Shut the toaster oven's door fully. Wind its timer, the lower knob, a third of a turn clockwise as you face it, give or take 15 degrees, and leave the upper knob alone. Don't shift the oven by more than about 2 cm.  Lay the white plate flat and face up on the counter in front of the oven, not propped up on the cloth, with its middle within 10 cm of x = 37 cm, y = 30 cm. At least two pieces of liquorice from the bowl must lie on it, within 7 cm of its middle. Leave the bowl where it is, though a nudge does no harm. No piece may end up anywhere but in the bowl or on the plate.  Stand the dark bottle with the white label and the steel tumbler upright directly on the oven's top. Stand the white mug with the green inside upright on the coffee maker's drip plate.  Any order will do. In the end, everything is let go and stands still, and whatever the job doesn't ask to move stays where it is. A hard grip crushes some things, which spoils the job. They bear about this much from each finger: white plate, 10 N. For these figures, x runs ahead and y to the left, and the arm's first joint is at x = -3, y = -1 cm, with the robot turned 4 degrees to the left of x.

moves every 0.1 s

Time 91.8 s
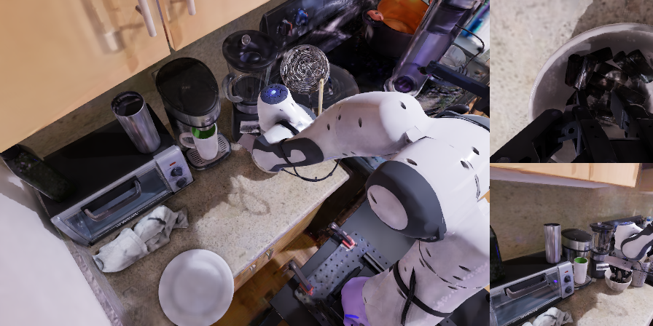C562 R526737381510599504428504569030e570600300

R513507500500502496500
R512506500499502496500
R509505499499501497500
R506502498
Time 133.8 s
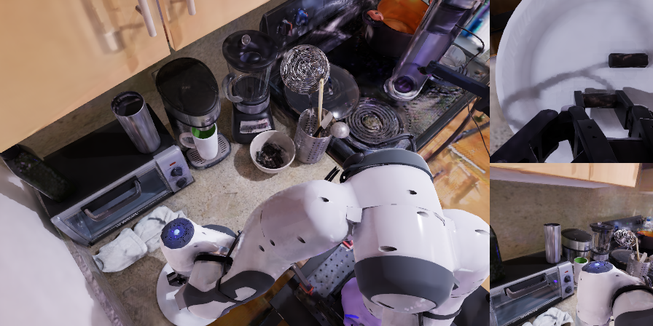C562 R464746281498599487410493458036e551602282

R489512499
R489511500
R489509500
R490506501
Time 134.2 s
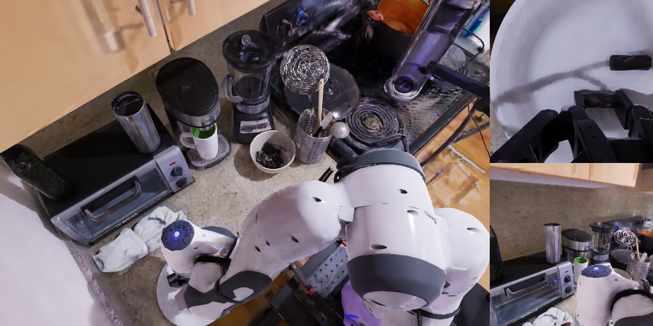C562 R464748281498599487410493458036e549604282

R490504501
R490503501
R490502501
R491503501
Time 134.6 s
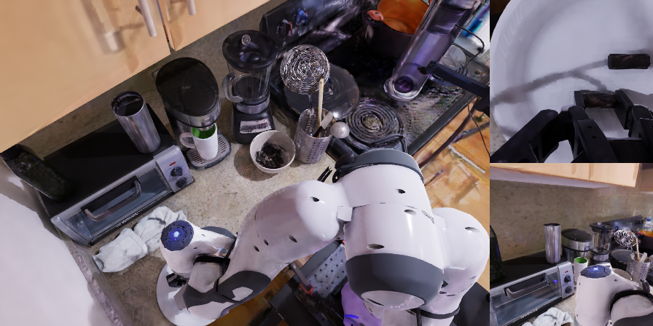C562 R463748281498599487409493458036e549604283

R492503501
R495503500
R497502500
hold
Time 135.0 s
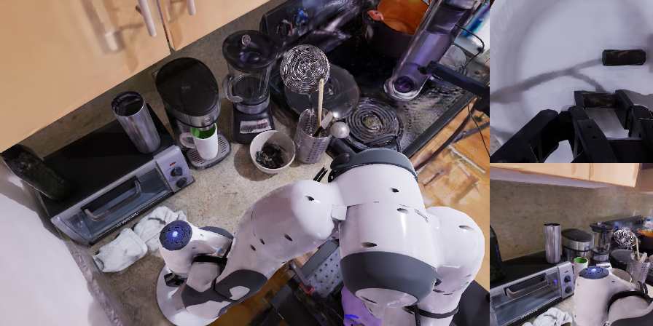C562 R461749281497599487409492459036e548605283

hold
hold
hold
R501499500500500500514
R501498500500500500512
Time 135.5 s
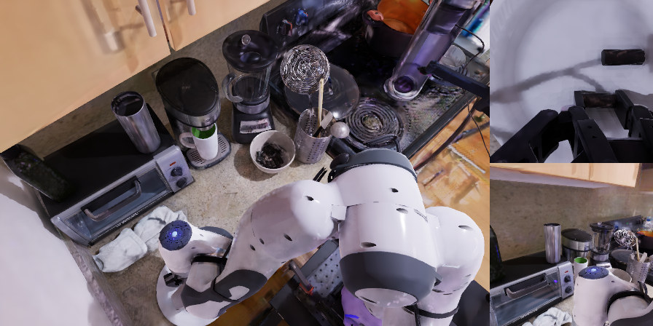C562 R461749281497599487409492459039e548605283

R501483500500500500512
R501468500500500500506
R502452501500498499500
R506441501499496497500
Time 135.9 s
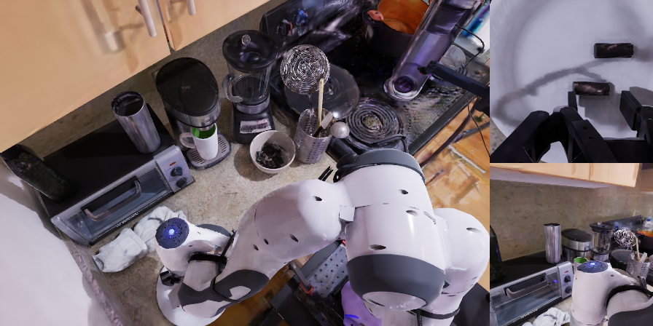C562 R459743282496599488409492458048e550603282

R509447503498489494500
R511459505496482491500
R511474507495480491500
R509485507495480491500
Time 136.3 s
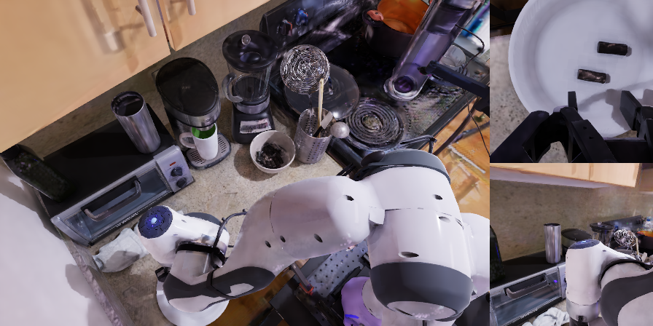C562 R461732284505599488415498447048e555600280

R507490507495481491500
R505494504496485493500
R502497501497489495500
R502499499497493497500
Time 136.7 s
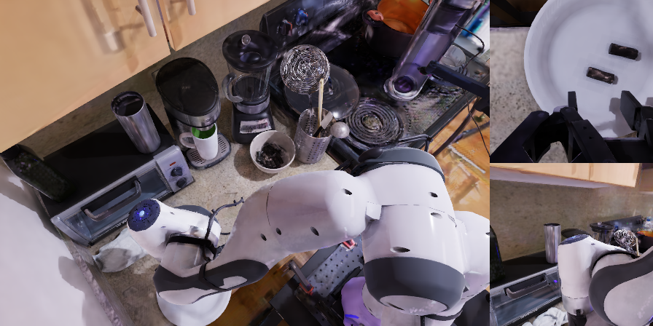C562 R462730286512599488422501438048e554601281

R502499498497495498500
R503498498497496498500
R503497498497496498500
R502497499498497499500
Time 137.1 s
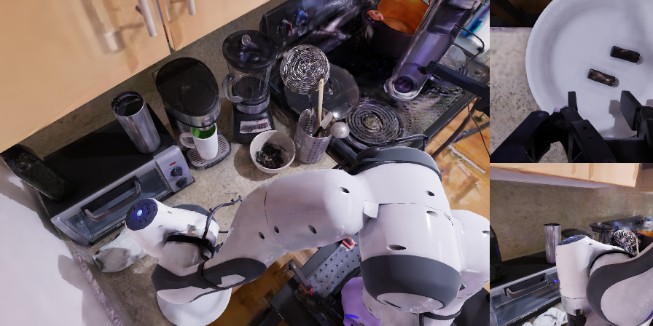C562 R462730286514598487424502435048e553601282

R501498499
hold
hold
hold
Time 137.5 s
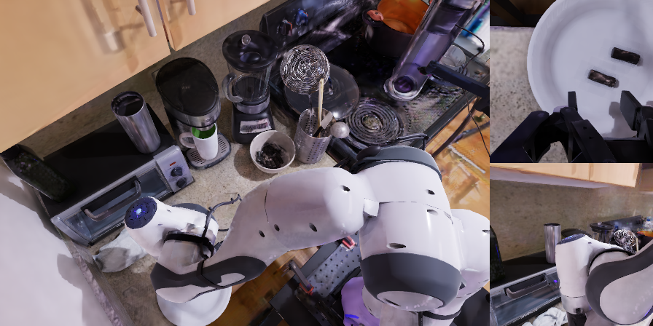C562 R462730286514598486425502434048e553601282

R501498502498493496480
R502495506498486493480
R501493511497480491484
R499494515498477490492
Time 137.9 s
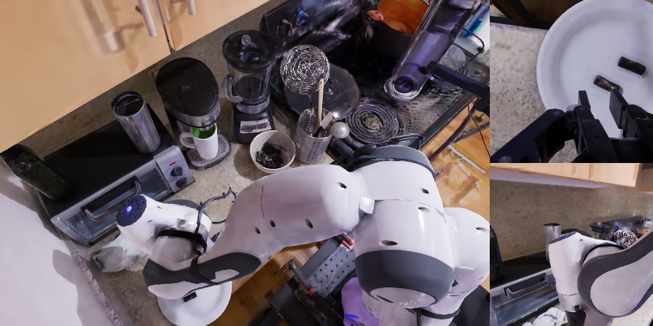C562 R464728287523596486435504424028e551603283

R499495517498476489500
R498496517498475489500
R498496517498475489500
R497495517499475489500
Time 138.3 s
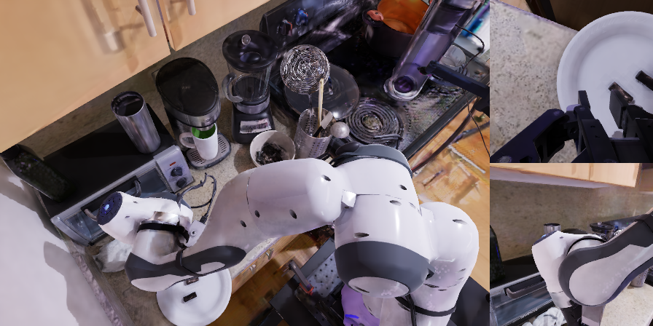C562 R466725292537592490457508410028e546607286

R497495516499475489500
R497495516499474489500
R496495515499474489500
R496495515499474489500
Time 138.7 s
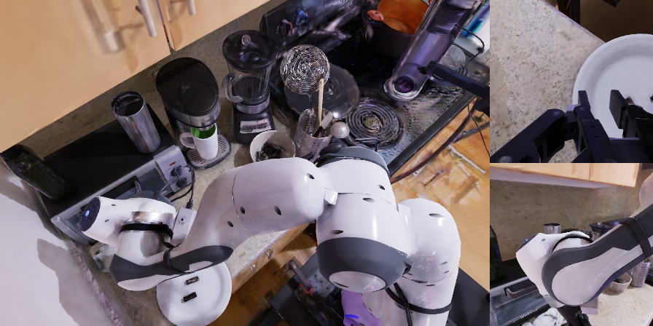C562 R467723296549587499483509402028e541611288

R496495515499474489500
R496495515499474489500
R496494516499474489500
R496494516499474489500
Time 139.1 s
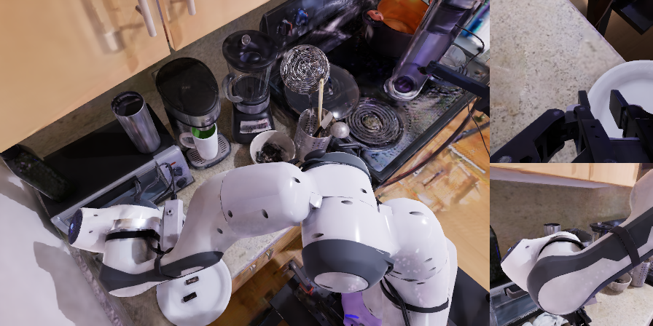C562 R468721301558581510509506401028e536615288

R496494516499474489500
R496494515500474489500
R496494515500474489500
R496493514500474490500
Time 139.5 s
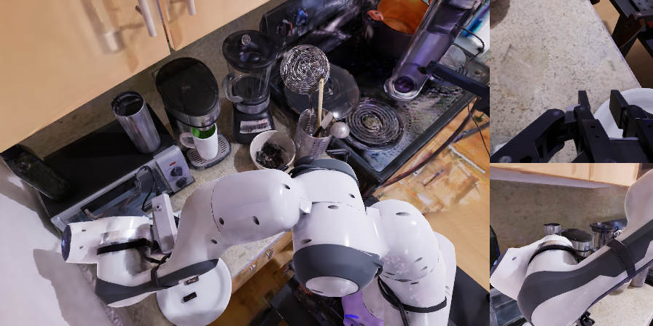C562 R469719305563574524535500406028e533618287

R496493515499474490500
R497492515499474490500
R497492515499474489500
R498492515499473489500
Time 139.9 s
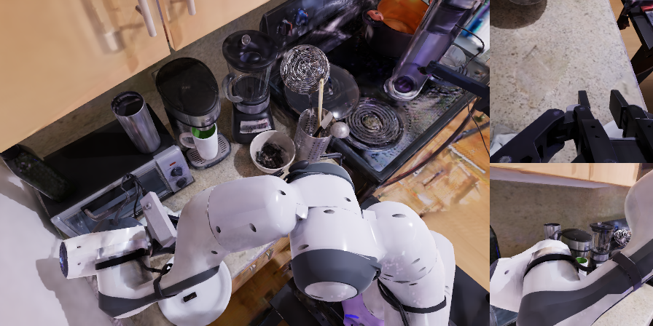C562 R469716310563568537557492418028e532619285

R499493514500473489500
R500494514500473489500
R501494513500473488500
R502493513500473488500
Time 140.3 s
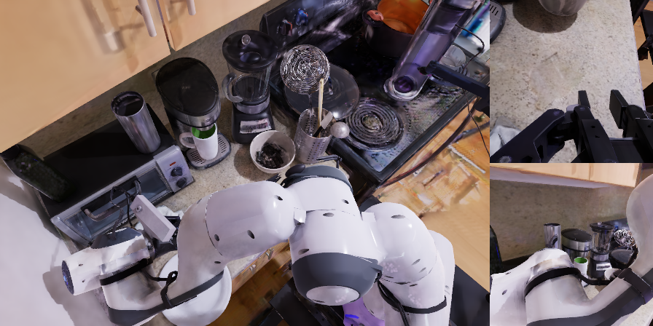C562 R468715315560562551574481435028e532618284

R502492514501473488500
R502491514501472488500
R501491513501472488500
R501492512501472489500
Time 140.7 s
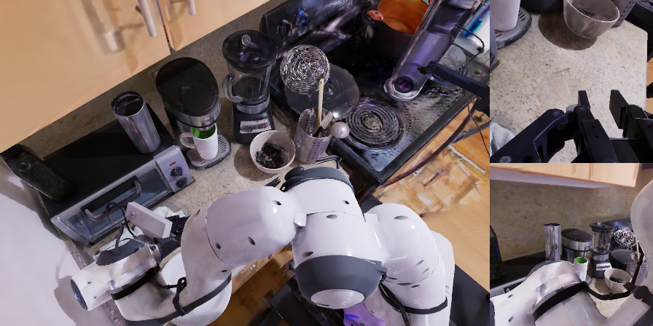C562 R468714319555554564584469455028e532617283

R499494512500472489500
R499495512500472488500
R499497512501472488500
R498498511501472487500
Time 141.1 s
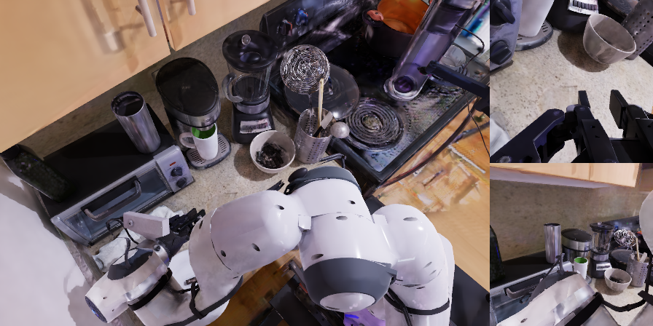C562 R468713323545547576587456476028e534615282

R498499510501472487500
R498499509501472487500
R497500509501472487500
R498500509501472486500
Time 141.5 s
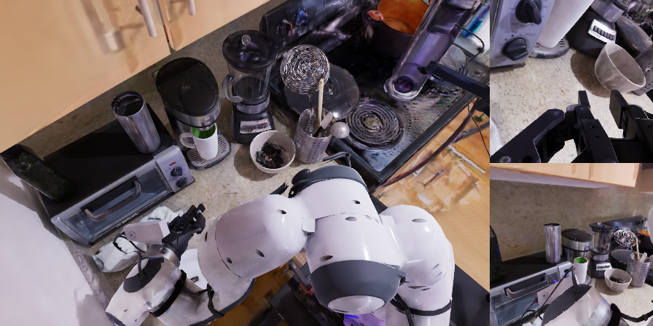C562 R467714327532540586582443495028e536613281

R498501509502473486500
R498502510502473485500
R498504510502473485500
R498505509502474484500
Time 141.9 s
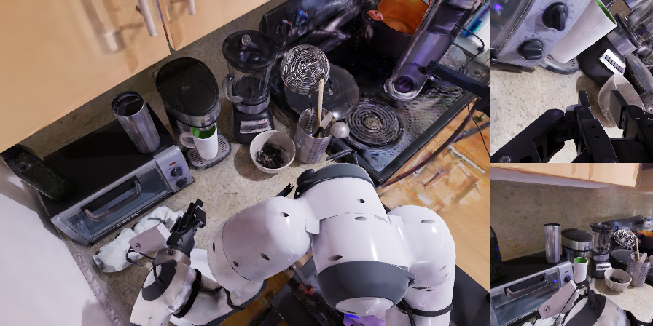C562 R465715330517533593571430511028e538611281

R498506508502474484500
R497507507503474484500
R497507507503474484500
R497508506503475484500
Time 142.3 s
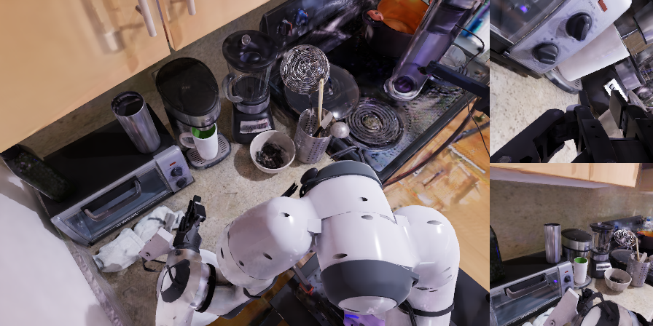C562 R463718334501526596554419522028e540610282

R497509506503475483500
R497509505503475483500
R498510504503475482500
R499510504503475482500
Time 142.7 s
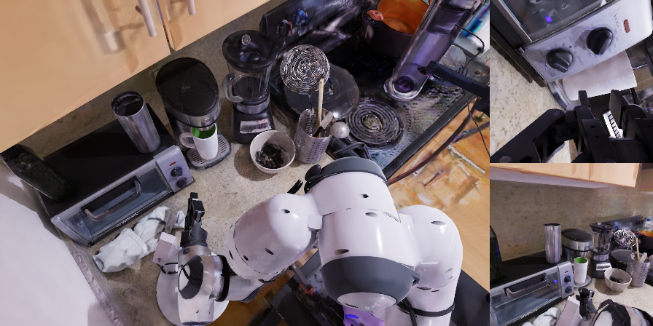C562 R460721337484522596533409526028e541609283

R499510503503475482500
R499510503503475482500
R500511502503476482500
R501511501503476481500
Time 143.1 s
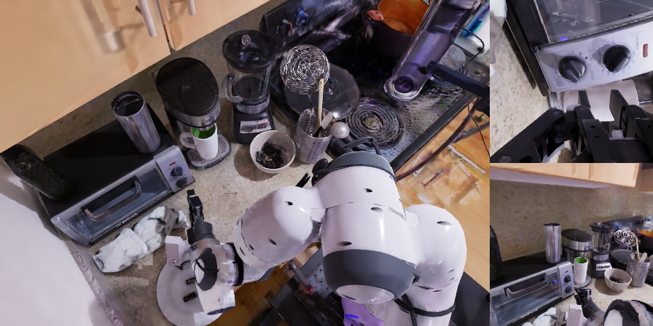C562 R458724341466520592511404525028e543609285

R502511500503477482500
R503510499502480484500
R504509497501482485500
R504508496501484486500
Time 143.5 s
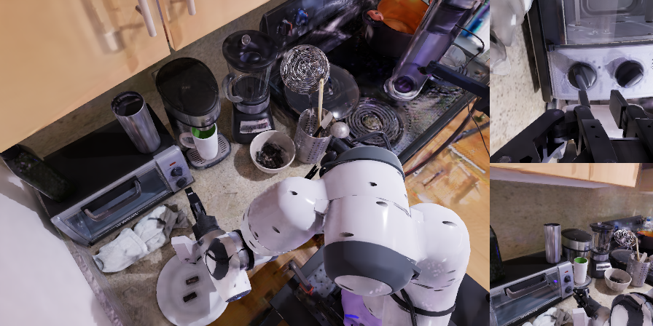C562 R456726343454521586493402521028e544608287

R504508496501484486500
R505508496501484487500
R506507495499487489500
R508506493498491492500
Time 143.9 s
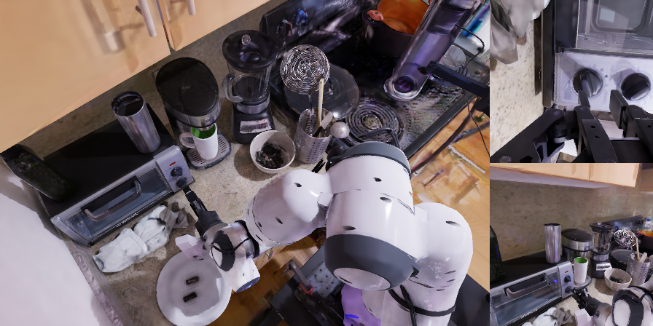C562 R455728345446523581481403516028e546607288

R509504491498494494500
R509503490497496496500
R509503489497496497500
R509503490497497497500
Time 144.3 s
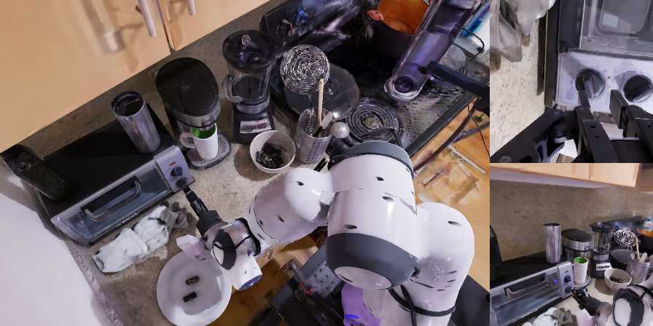C562 R455729344444525579479404516028e546607288

R509501492498497497500
R506500494
R503499496
R500499498
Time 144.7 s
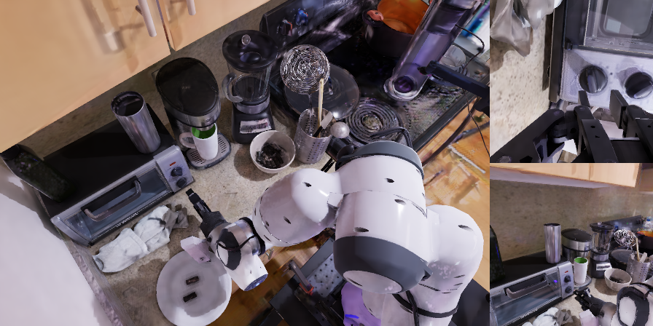C562 R457729343443528578476404517028e548605287

hold
R498502500
R499502501
R499502501
R497503504
R495504506
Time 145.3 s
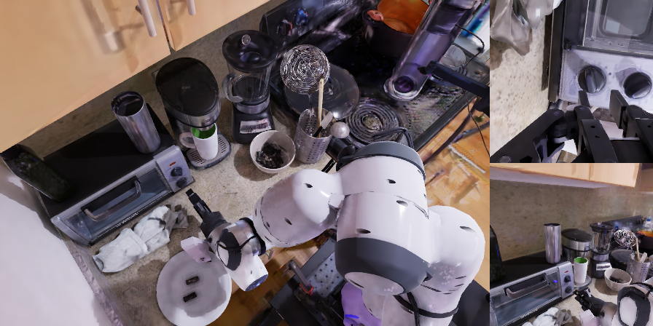C562 R458728343443527578476404516028e549605286

R493504507
R491505509
R489507509
R489509510499501500500
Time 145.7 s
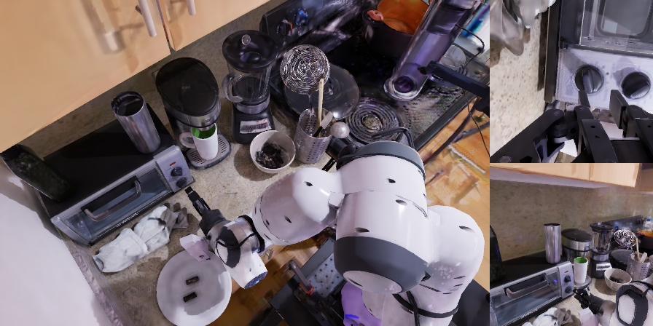C562 R457728344443527578477404516028e548605287

R488510510
R488511510
R490510508
R491510509
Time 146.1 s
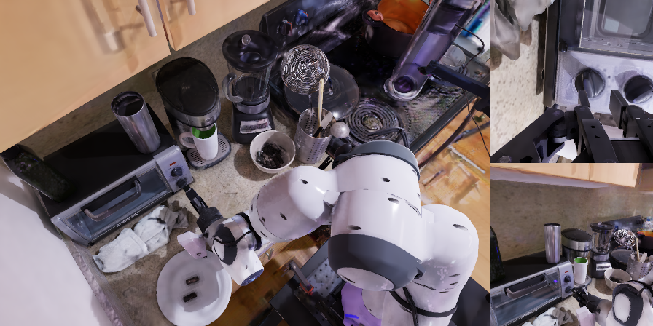C562 R455728346443527578477404516028e547606288

R491510510
R490510511
R489510512
R489511511
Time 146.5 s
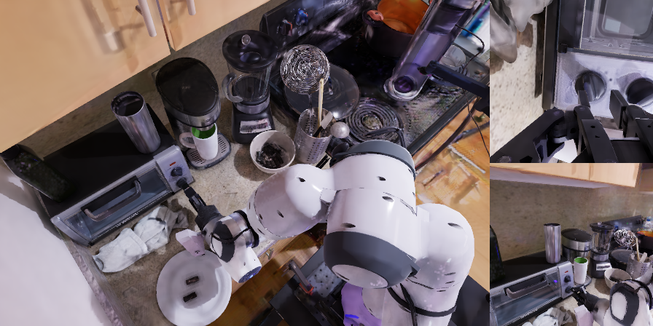C562 R453729348443527578477404516028e546607289

R490511512
R490511512
R490511512
R491511511
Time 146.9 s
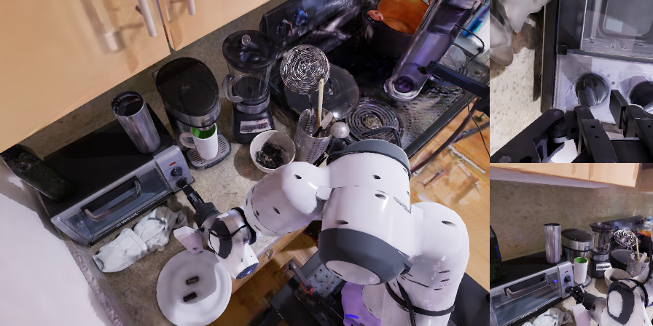C562 R452730350443527578477404516028e545609290

R492510508
R494509506
R495509505
R495508504
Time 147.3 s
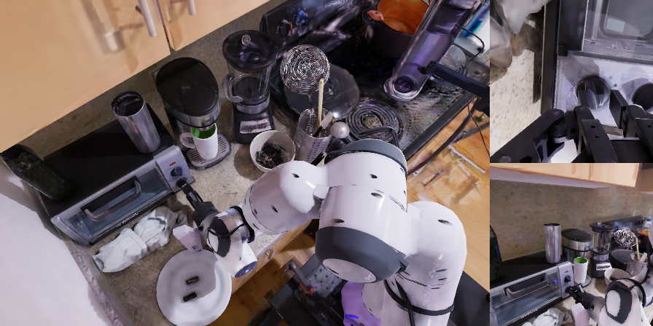C562 R451730351443527578477404516028e544609290

R496508504
R496507504
R497505502
R498503500
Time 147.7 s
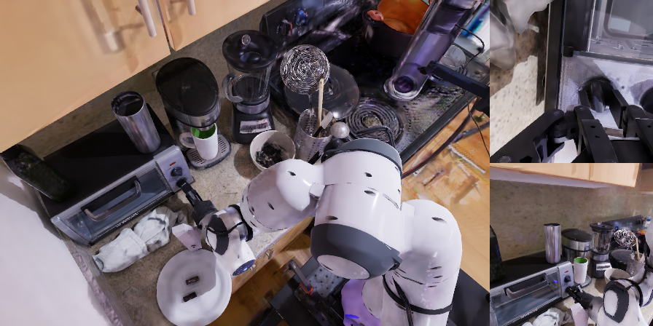C562 R450732352444528578477404517028e543611291

R499501499
R499499498
hold
R500499499500500501473
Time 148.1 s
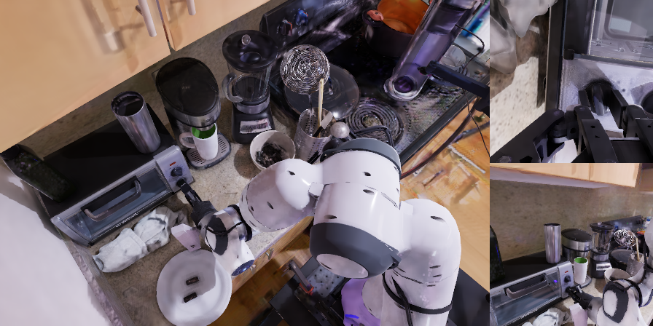C562 R450732352444528578477404517026e543611292

R500500501500500500473
R500500501500500500476
R501500502500500500485
R502501502500500500490
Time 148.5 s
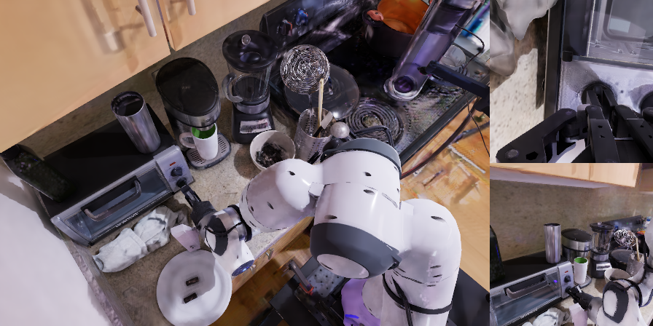C562 R449732352443528578477404517011e543611292

R502501502500500500490
R502501502500500500490
R502501502
R502501502
R502501502
R502501502
R503500500489505514490
R503500500479510528490
R503500500470514540490
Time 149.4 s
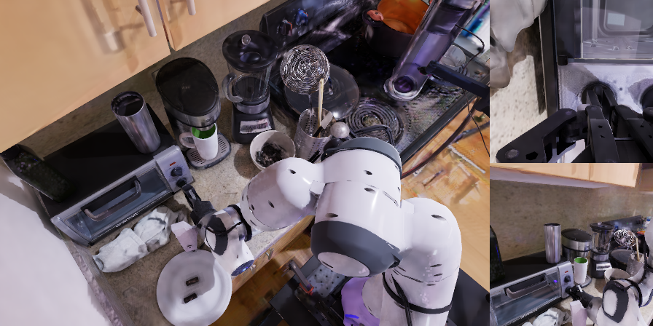C562 R449732352443528578492404528011e543611293

R503501500466517546490
R503501500465517548490
R504502500464518549490
R504502500464518549490
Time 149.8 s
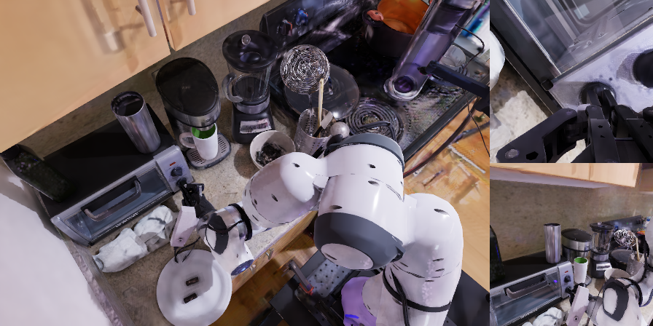C562 R449731352443528577539426555010e545611295

R504503500464518550490
R503504500464518550490
R503504500464518550491
R503505499464518550491
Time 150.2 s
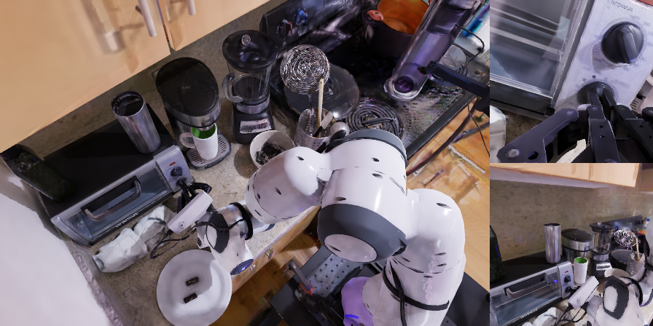C562 R449731352444528578574477563009e546610297

R502505499464518550491
R502505498474513536491
R501506498484508523491
R500506499492504512491
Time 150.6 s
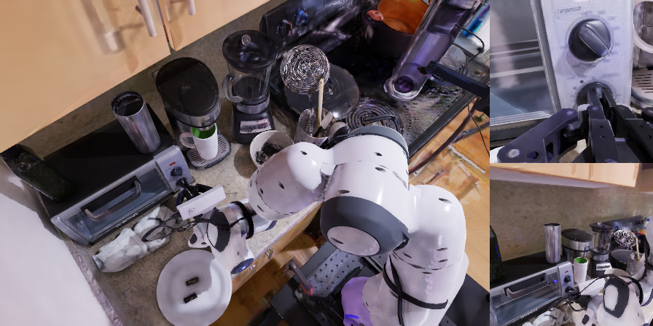C562 R450731353444529577583516554009e547611299

R499506499496503508491
R500500500500500500491
hold
hold
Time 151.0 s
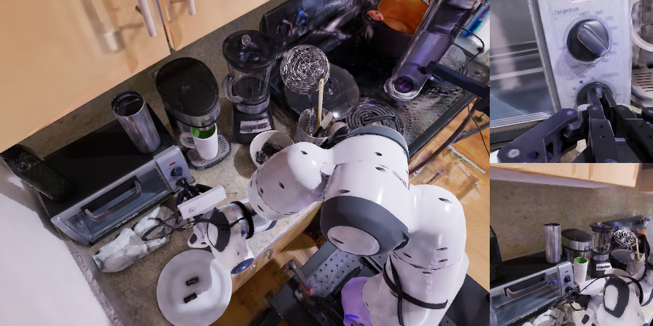C562 R450731353444529577583517554009e548611299

hold
hold
hold
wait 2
R500500500499500501519
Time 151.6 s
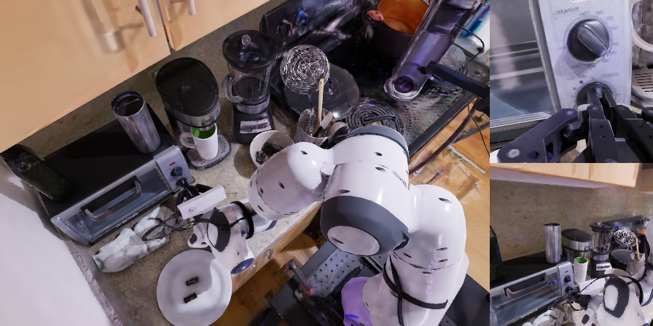C562 R450731353444529577583517554009e548611299

R500500500499500501519
R500500500499500501519
R501500501500501501510
R501500500
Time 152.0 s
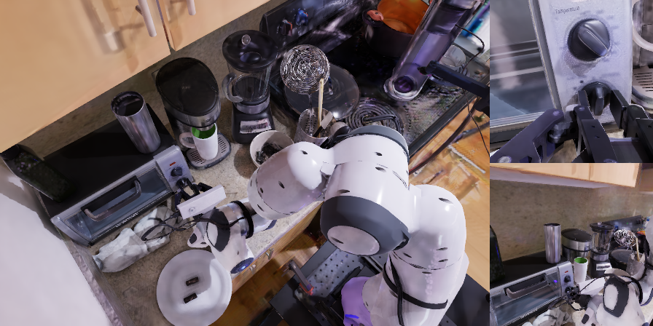C562 R450731353444529577583517554029e548611299

hold
hold
hold
hold
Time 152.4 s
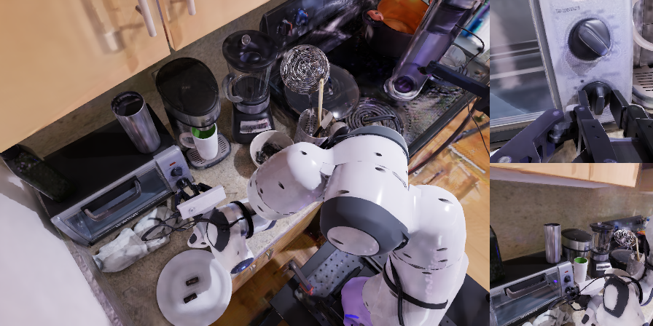C562 R450731352443529577582517554029e547611299

hold
hold
hold
R508496492
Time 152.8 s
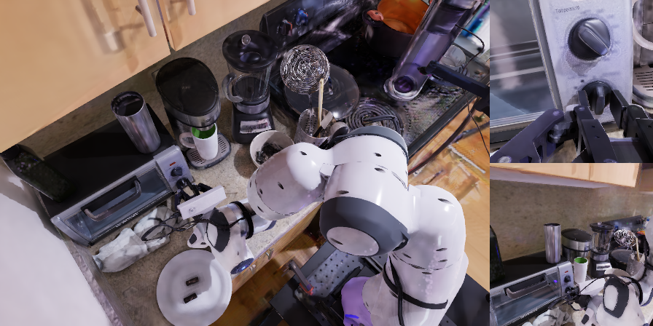C562 R450731352443529577582518554029e547611298

R513493485
R517491479
R516489482
R516486483
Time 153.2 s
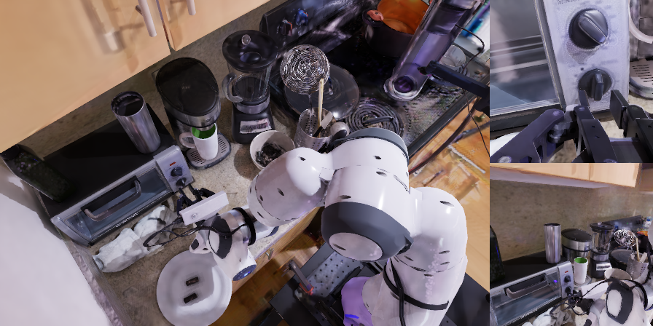C562 R452731348444529577583518553029e547610297

R516484485
R516485486
R515485487
R514486487
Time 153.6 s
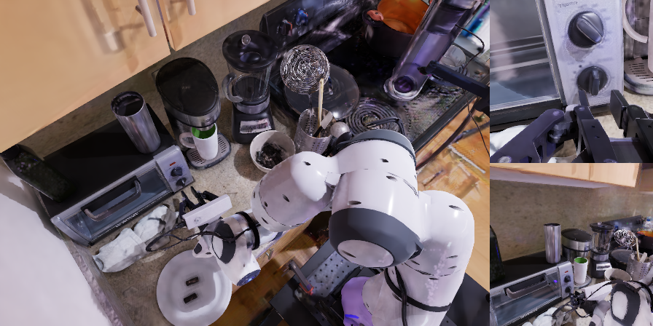C562 R454730345444529577583518553029e549608294

R513487488
R512487488
R512487489
R511488491
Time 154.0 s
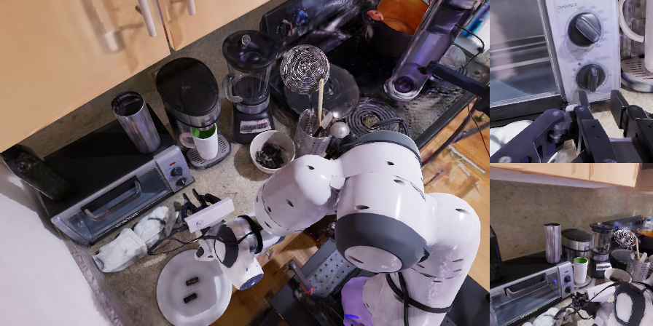C562 R456729343444529577583518553029e550606293

R509489493
R508490495
R507491496
R506491496
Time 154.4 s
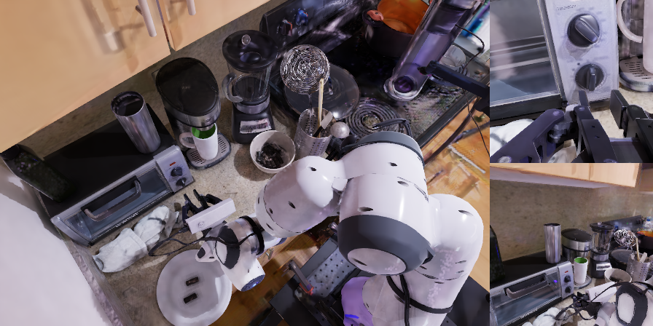C562 R457729342444529578583518553029e551606292

R506491496
R505492497
R504494498
R503496500
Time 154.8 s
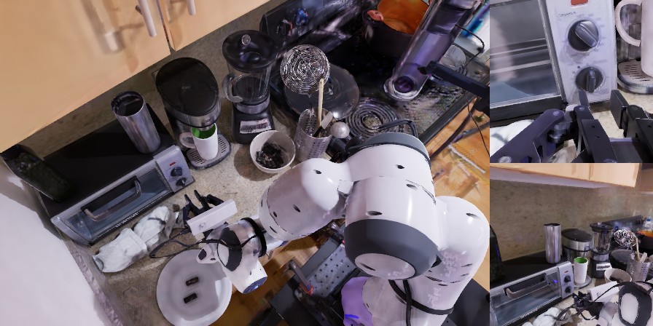C562 R458726341444528578583518553029e552604291

R502499501
R500501502
R499502502
R498503501
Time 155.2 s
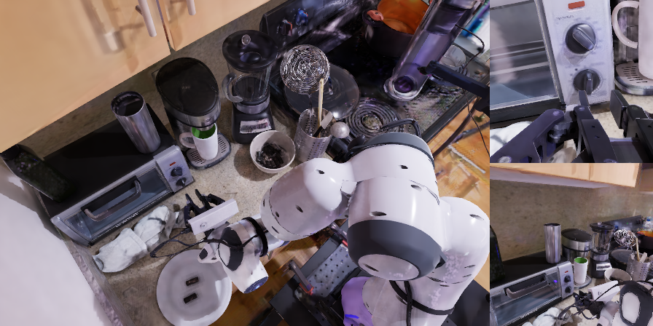C562 R459726341444528578583518553029e553604290

R498503500
R498503500
R498503500
R498503500
R498503500
R498503500
R498503500
R498502500
R498501500
